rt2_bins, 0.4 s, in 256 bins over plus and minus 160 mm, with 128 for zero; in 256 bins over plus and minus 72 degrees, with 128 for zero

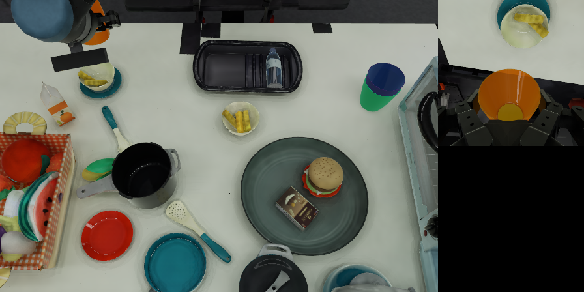R 336 -325 158, -65 -10 -75, 20 -98 -4, 73. Camera 924 -56 743, -47 0 -88, 0 100 0

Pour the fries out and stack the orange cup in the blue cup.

0 140 215 132 151 105 144 155
